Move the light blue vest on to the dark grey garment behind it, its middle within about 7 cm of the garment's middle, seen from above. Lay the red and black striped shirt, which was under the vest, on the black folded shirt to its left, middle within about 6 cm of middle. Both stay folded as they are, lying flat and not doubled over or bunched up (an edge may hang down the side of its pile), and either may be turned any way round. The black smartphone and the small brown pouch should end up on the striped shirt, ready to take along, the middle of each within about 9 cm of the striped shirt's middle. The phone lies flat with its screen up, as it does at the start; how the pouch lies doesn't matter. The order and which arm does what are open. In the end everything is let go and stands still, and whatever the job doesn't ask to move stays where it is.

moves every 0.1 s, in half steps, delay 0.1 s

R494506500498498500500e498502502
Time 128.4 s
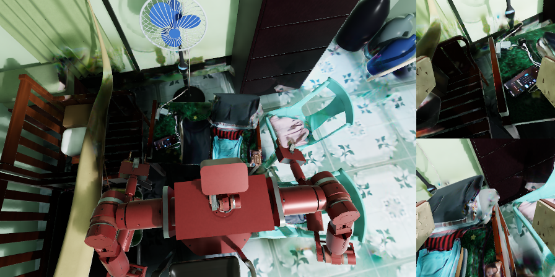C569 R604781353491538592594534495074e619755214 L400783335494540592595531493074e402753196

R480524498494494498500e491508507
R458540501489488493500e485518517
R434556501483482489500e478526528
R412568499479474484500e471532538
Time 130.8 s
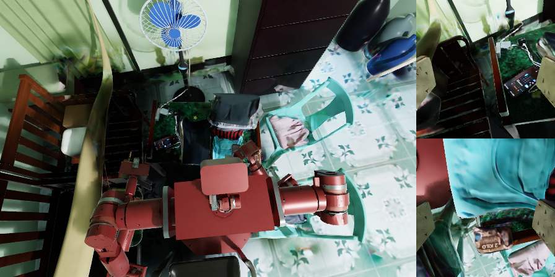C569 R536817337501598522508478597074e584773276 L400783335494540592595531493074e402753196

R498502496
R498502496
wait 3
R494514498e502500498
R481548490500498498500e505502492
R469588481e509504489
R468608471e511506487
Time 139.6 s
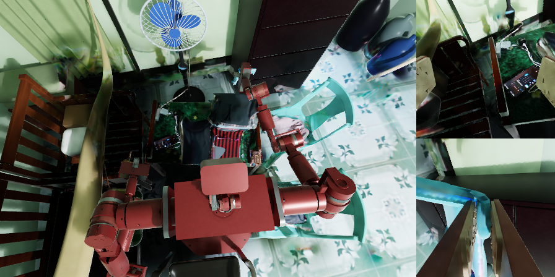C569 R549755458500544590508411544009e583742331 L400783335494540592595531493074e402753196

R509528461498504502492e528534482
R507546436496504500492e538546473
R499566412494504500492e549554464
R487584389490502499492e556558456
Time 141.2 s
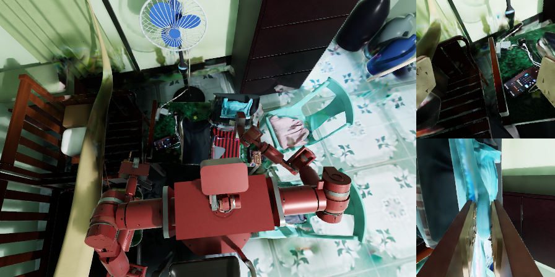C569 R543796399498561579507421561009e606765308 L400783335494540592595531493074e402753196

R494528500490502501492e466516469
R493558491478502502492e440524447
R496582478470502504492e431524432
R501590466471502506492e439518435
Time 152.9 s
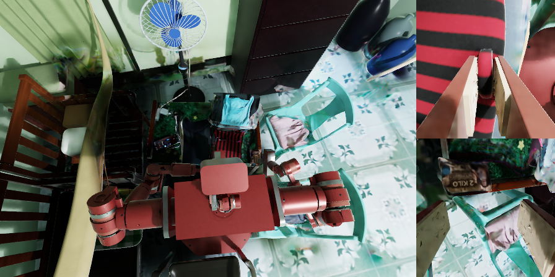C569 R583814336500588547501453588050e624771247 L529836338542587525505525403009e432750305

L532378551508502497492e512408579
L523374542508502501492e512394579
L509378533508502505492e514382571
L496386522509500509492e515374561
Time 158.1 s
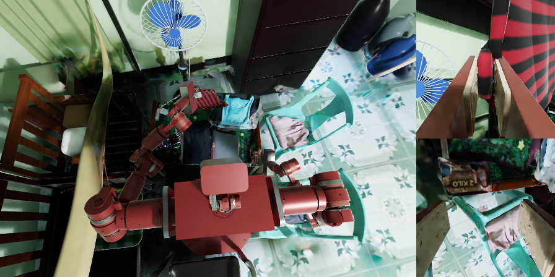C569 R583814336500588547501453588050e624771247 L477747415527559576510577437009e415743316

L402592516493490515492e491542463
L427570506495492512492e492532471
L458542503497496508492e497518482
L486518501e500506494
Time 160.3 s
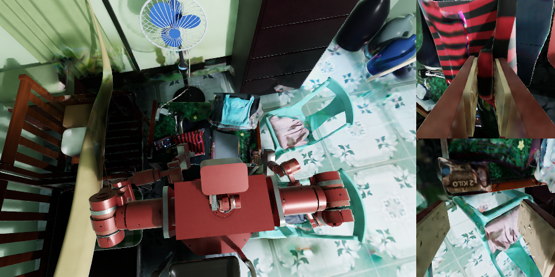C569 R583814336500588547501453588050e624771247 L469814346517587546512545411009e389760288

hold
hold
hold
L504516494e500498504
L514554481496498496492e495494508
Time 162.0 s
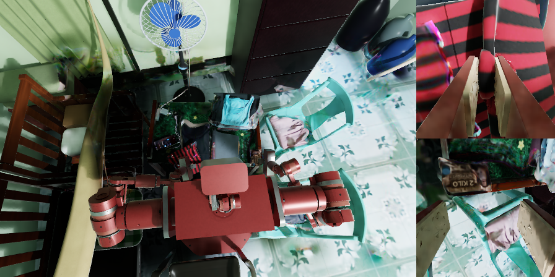C569 R583814336500588547501453588050e624771247 L470841333521589540519537409009e387758291

L517426562510496501492e519502508
L518396580512492501492e527504508
L513376585512492503492e537506509
L502366578510492503492e541506509
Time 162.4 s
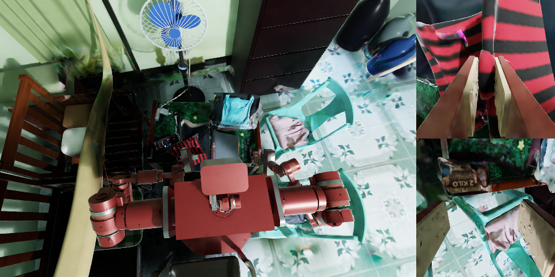C569 R583814336500588547501453588050e624771247 L473823347518586548520544413009e391758292

L487366565504492502492e544508508
L476374548498492502492e548508506
L469392530494494500492e546508504
L467412511492496499492e542506501
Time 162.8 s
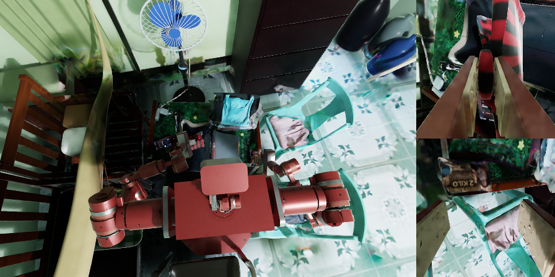C569 R583814336500588547501453588051e624771247 L468794361512586550524546414009e401760294

L468434499490498499492e536506501
L474454496490500497492e528504500
L486474497494500498492e518502499
L496490498e508500501
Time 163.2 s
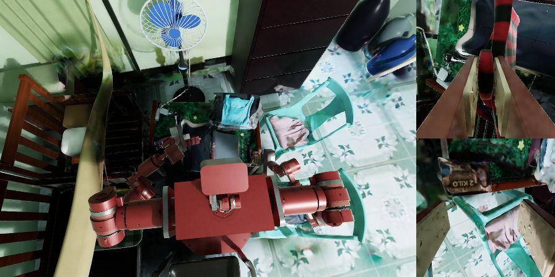C569 R583814336500588547501453588051e624771247 L463784361513589545525541412009e407761294

hold
hold
hold
hold
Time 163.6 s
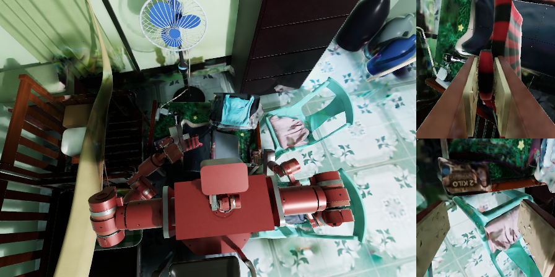C569 R583814336500588547501453588051e624771247 L462783360513589544524540412009e407761294

hold
hold
hold
hold
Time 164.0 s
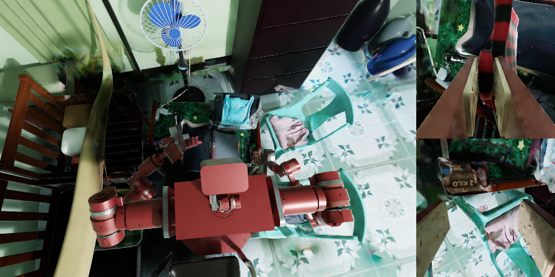C569 R583814336500588547501453588051e624771247 L462783360513589544524540412009e407761294

hold
hold
hold
R490506499500500502500e494502502
R462522501497502508500e482506505
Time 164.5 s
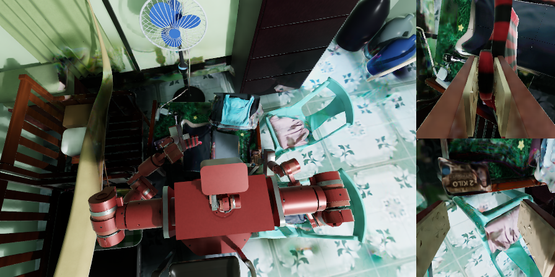C569 R583814337500588547501453588051e623771248 L462783360513589544524540412009e407761294

R426544502495502516500e465510509
R388558501494500522500e451512512
R354568492494500526500e439514513
R329572484492500527500e428512516
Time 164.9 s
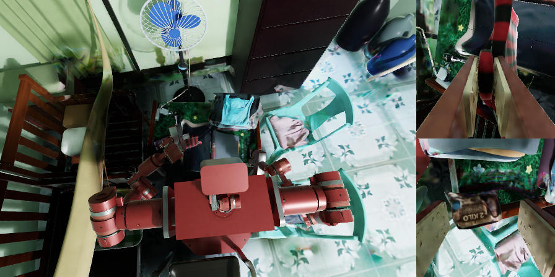C569 R565824336490589544507457590051e616773249 L462783360513589544524540412009e407761294

R312570473492498529500e422510520
R303562460492496529500e422506520
R302552448494492528500e420502520
R312540441496492526500e424498520
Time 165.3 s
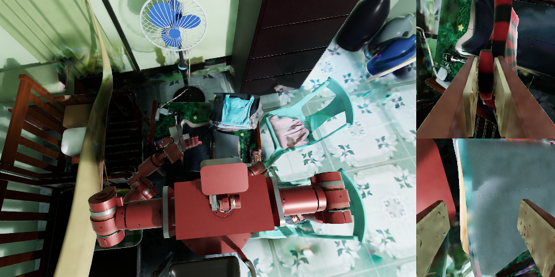C569 R525839329470588538515465593051e600774253 L462783360513589544524540412009e407761294

R331530436496492522500e428494518
R356522440497492518500e436492517
R386514449497492514500e447492514
R419508461499494510500e461492511
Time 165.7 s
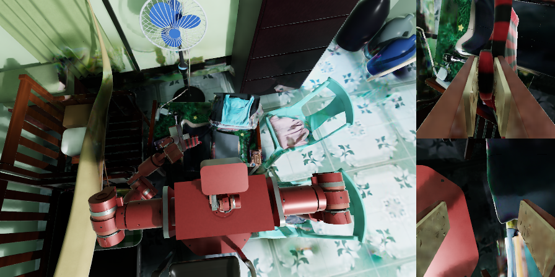C569 R491846316455583533514470594051e586773256 L462783360513589544524540412009e407761294

R452502476500496506500e477496506
R483500491e492498501
hold
hold
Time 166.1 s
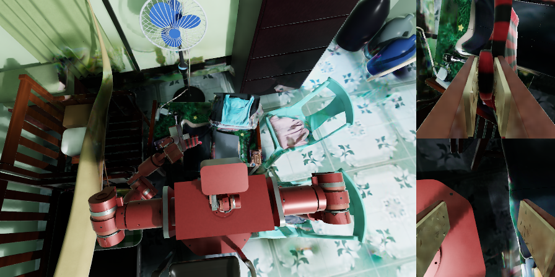C569 R483847312451581532513471595051e581772258 L462783360513589544524540412009e407761294

hold
hold
R494510503 L500492506502502500492
R488520505 L501486514504504502492
R490516505 L501488512
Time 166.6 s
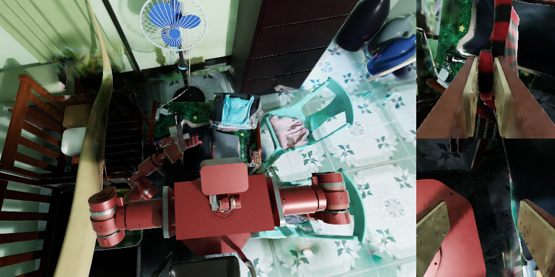C569 R482849313451582532513471595051e580772259 L463781362513588545523542412009e407761295

R492516505 L499486512504504500492
R489520507 L499484514506506500492
R490514505 L499488510
R490514505 L501488512502504502492
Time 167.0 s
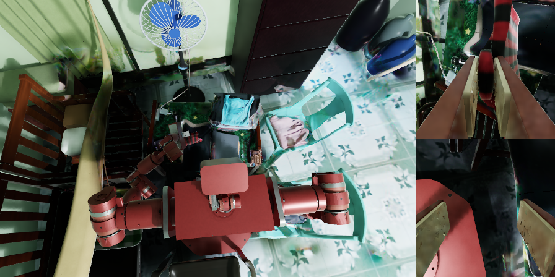C569 R480852314451582531513471595051e578772261 L463779364514587547520544412009e407759297

R488522505e490498527 L501486516504504502492
R490516505e494500526 L499488512
R491514507 L499490514504504500492
R490520505 L501488518504506502492
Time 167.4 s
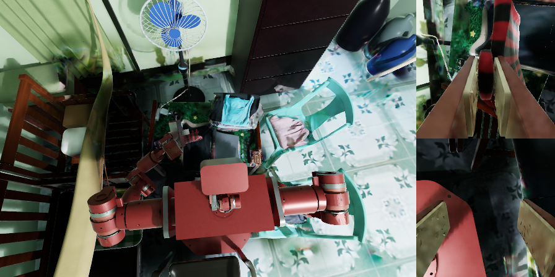C569 R478856315451582531513471595051e575771266 L463776367515586549517547413009e406758299

R490516503 L499490514
R491514509 L501490516504502500492
R491516515 L500488522508502501492
R492510519 L500488524508502501492
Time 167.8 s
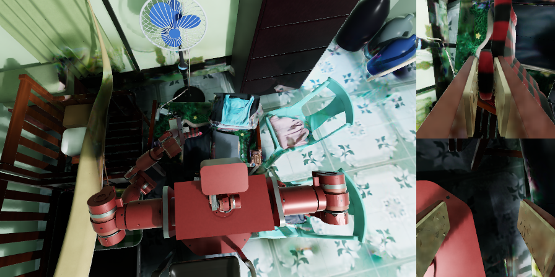C569 R476860316451582531513471595051e572770268 L463774370515585551515549414009e406756301

R494506520 L498490524506502500492
R498504520 L498490526506502502492
R500502522 L500490526506502502492
R500502522 L500490526508502501492
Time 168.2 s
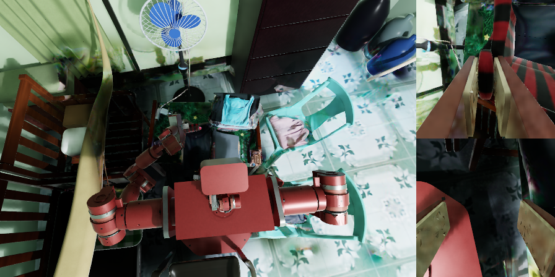C569 R475861320451582531514472595051e570769272 L463772375515582554513553416009e405755303

R500502522 L500492526508502501492
R500500520 L500492526506502500492
R500500520 L500492526506502500492
R498502520 L500492526506502500492
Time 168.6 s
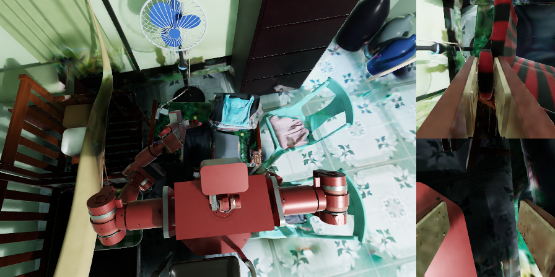C569 R476862325451582531514472595051e569768276 L463770381516579559511558419009e404754304

R498502522 L498492526506502500492
R500502522 L498490526506502500492
R500502520 L500490524506502500492
R501500512 L501494516
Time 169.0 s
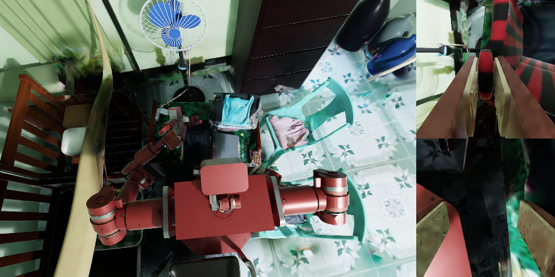C569 R475862329451582531514472595051e568767279 L463768386517577562510561421009e403752306

R500498506 L499496514504502502492
L499494518
L499494516504502500492
L501494514e502502498
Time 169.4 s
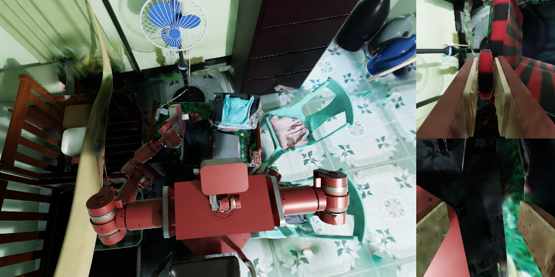C569 R475862330451581531514472595051e568767280 L462767389516576563508563423009e403751307

L501496514504500500492
L501496514
L499498512504502500492
L499496510
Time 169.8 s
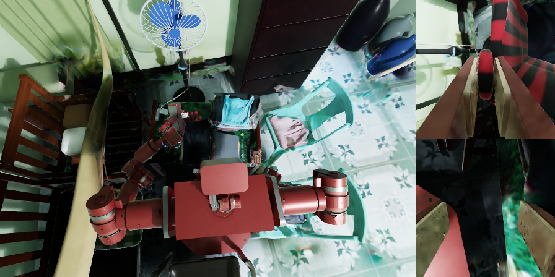C569 R475862330451581531514472595051e568767280 L463766393517574565507565424009e403751307

L499496510
L501496510502500500492
L501498508
L500498506502500500492
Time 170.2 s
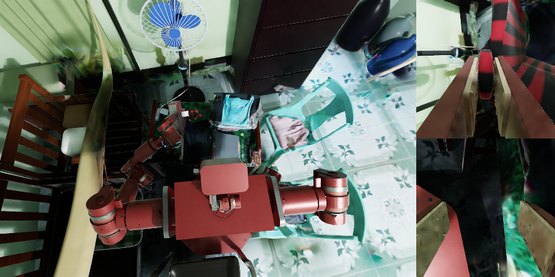C569 R475862330451581532514472595051e568767280 L462766394517573566507566425009e403750308

L500498506
L500498506502502500492
L500498506
L500498506
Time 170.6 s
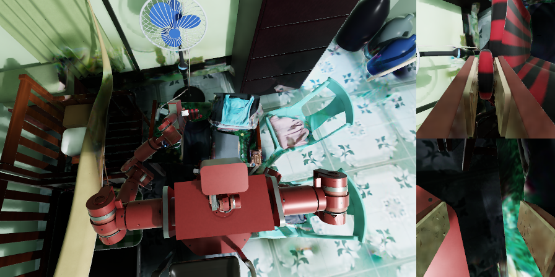C569 R475862330451581532514472595051e568767280 L463765395517572567507567426009e403750308

L502498504
L502498504502500500492
L500498504
L500498504
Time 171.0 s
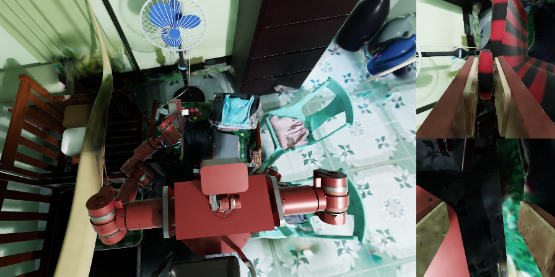C569 R475862330451581532514472595051e568767280 L462765396517572567506568427009e403750308

L500498506
L500498506502500500492
L500500504
L500500504
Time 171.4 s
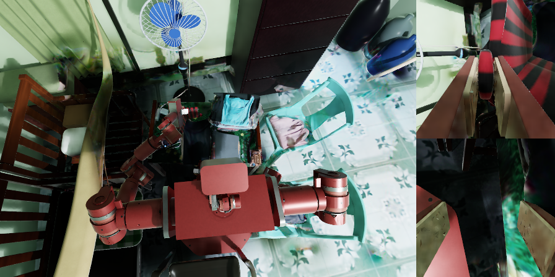C569 R475862330451581532514472595051e568767280 L462764398517571568507568427009e403750308

L500498504502502500492
hold
hold
hold
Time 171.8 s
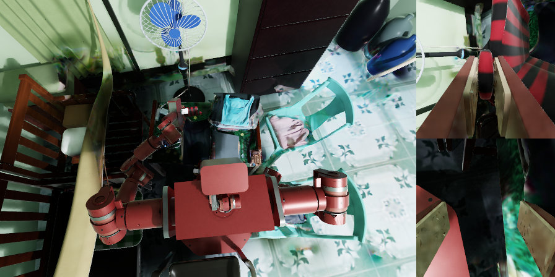C569 R475862330451581532514472595051e568767280 L462764398518571569506569428009e402750308

hold
hold
hold
hold
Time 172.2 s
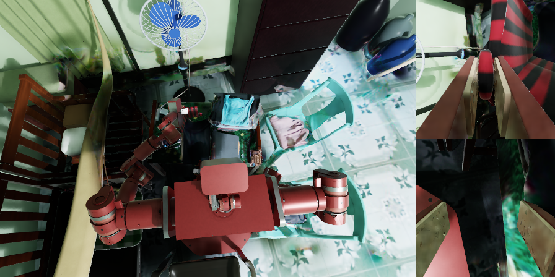C569 R475862330451581532514472595051e568767280 L462764398518571569506569428009e402750308

hold
hold
hold
hold
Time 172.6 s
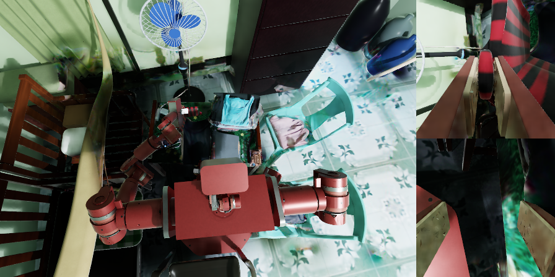C569 R475862330451581532514472595051e568767280 L462764398518571569506569428009e402750308

hold
hold
hold
hold
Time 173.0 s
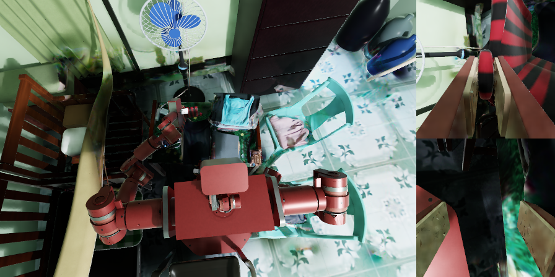C569 R475862330451581532514472595051e568767280 L462764398518571569506569428009e402750308

hold
hold
hold
hold
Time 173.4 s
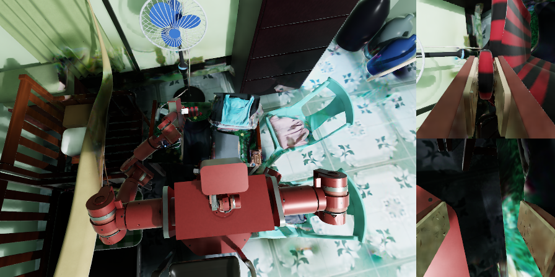C569 R475862330451581532514472595051e568767280 L462764398518571569506569428009e402750308

hold
hold
hold
hold
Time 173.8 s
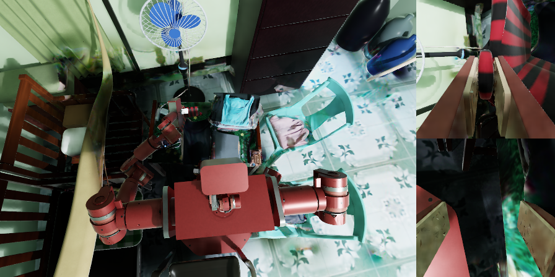C569 R475862330451581532514472595051e568767280 L462764398518571569506569428009e402750308

hold
hold
hold
hold
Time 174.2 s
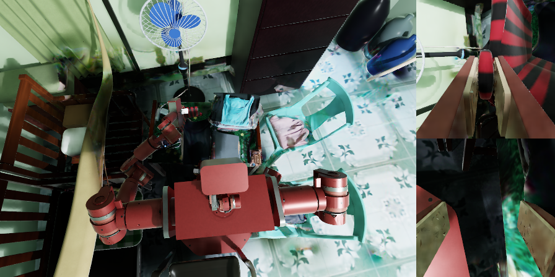C569 R475862330451581532514472595051e568767280 L462764398518571569506569428009e402750308

hold
hold
hold
hold
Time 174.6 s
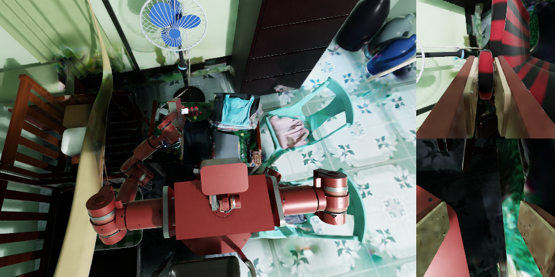C569 R475862330451581532514472595051e568767280 L462764398518571569506569428009e402749309

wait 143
R505494490 L503502506500508502492
R507488483 L505504512500516504492
R510490479 L505504514502516502492
R508490481 L505504514502516502492
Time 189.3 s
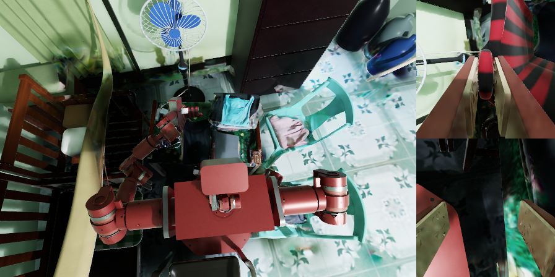C569 R476860327451581532512471595051e570768278 L463764400522570568499569428009e401749309

R507494487 L503502508500510502492
R505494488 L503500508500508502492
R505490488 L503502508500512502492
R505490486 L503502508500512502492
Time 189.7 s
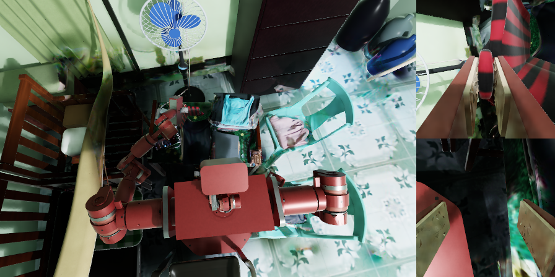C569 R477858324451581532512471595051e573770275 L464765402526571565491569429009e399747310

R505496492 L502502506500506500492
R505496492 L502500506502506500492
R505494492 L503502506502508502492
R505496490 L503502506500508502492
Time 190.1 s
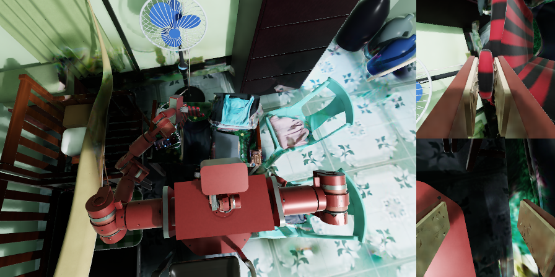C569 R478856322451581532512471595051e575771272 L465766403530571564485570430009e397746311

R503496490 L503502506500508502492
R502496494 L502500504
R502496494 L502500504500504500492
R504496494 L502500504500506500492
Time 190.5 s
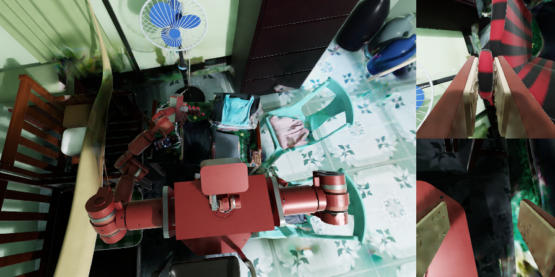C569 R478855321451581532512471595051e576771271 L465766404532571563482570430009e397745312

R502496494e510504503 L500500504500506500492
R502496494e510504505 L502502504500506500492
R502498494 L502502504
R502498496 L502500502500504502492
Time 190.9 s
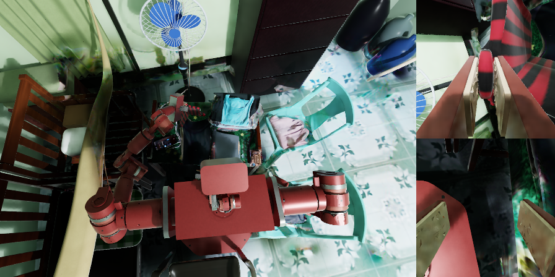C569 R479855320451581532513471595051e577772270 L466766405535571561479569431009e396744312

R502498496 L502500502
R502498496 L500500504500502500492
R500498496 L500500502500504500492
L502500502
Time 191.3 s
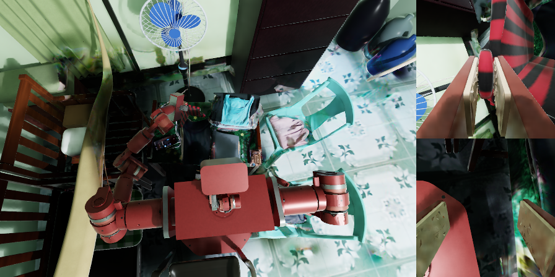C569 R479854319451581532513471595051e578772270 L466766406536571560477569432009e396743313

L502502504500504500492
L502502504502506502492
L502500504502506502492
L502500504500506500492
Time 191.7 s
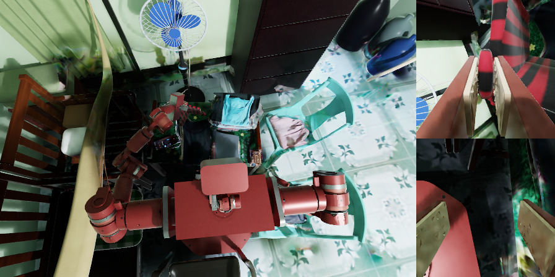C569 R479854319451581532513471595051e578772270 L466767406537571559473570433009e395743313

L502502504500506500492
L502502504
hold
hold
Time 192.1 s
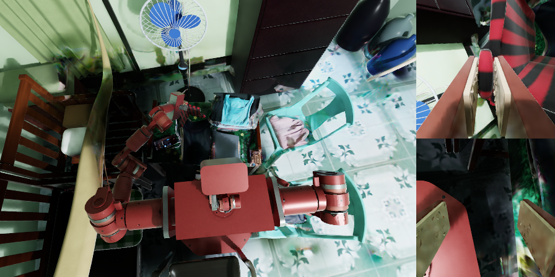C569 R479854319451581532513471595051e578772270 L466767407539571558471569434009e395742314

hold
hold
hold
hold
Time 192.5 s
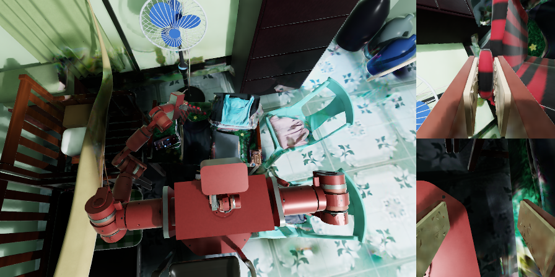C569 R479854319451581532513471595051e578772270 L466767407539571558471569434009e395742314

R506498502e504502496
R515494507500502498500e511504493
R533490513e521506490
R552484522500504494500e533508485
